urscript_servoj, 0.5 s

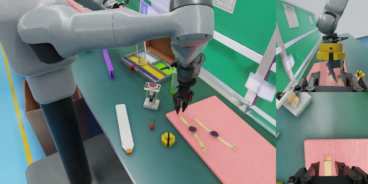R joints 44 50 -113 92 48 -33 -38, 466 -246 50, 0 -1 -100, 100 -5 0, 31. L joints -22 -28 85 -85 -68 -40 50, 457 115 263, 7 -99 -11, -97 -4 -24, 45. Camera -64 -776 793, 38 65 -66, 87 -50 0
servoj([0.7645, 0.8731, -1.9646, 1.6070, 0.8447, -0.5772, -0.6673]) # right
rq_move(166) # right
servoj([-0.3865, -0.4818, 1.4821, -1.4815, -1.1943, -0.7012, 0.8796]) # left
rq_move(126) # left

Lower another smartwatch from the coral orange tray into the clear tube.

servoj([0.8024, 0.9165, -2.0416, 1.6072, 0.9202, -0.5352, -0.6253]) # right
rq_move(168) # right
servoj([0.0150, -0.5320, 1.2895, -1.6982, -1.0925, -0.7301, 0.4040]) # left
rq_move(168) # left
